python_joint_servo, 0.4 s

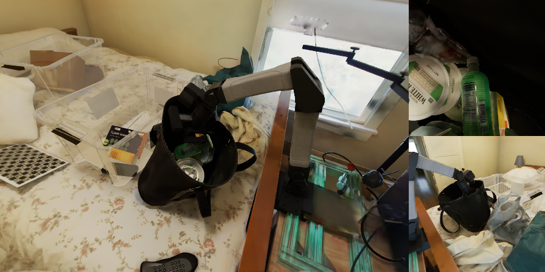R joints 6 103 77 -37 4 -43, 408 0 168, 45 -2 -89, 65 -67 35, 74. Camera 132 553 677, 31 -71 -63, -90 -44 6
arm.servo_j([0.100, 1.805, 1.336, -0.640, 0.063, -0.742])
arm.gripper.move(0.074)

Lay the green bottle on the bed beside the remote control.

arm.servo_j([0.085, 1.866, 1.332, -0.584, 0.041, -0.772])
